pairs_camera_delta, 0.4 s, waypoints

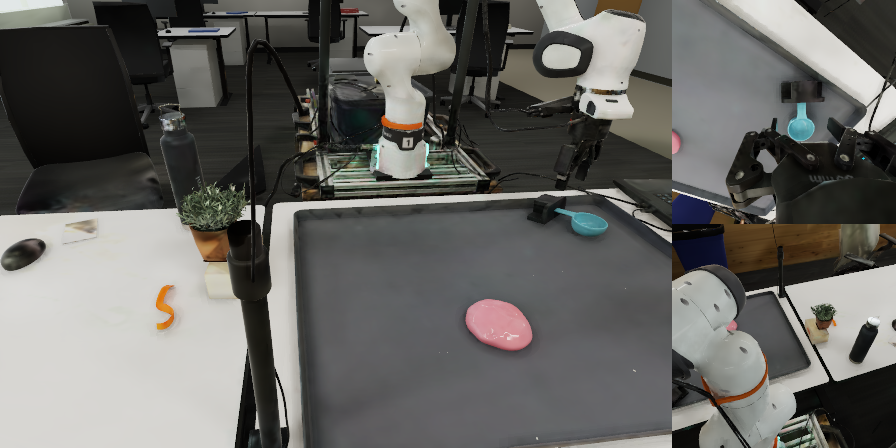R 530 -89 920, -1 86 51, 80 -30 52, 87. Camera 507, 0 -85 -52

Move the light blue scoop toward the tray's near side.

position x=+15 y=+9 z=+0 rotation rx=+0.5 ry=-2.3 rz=-2.1
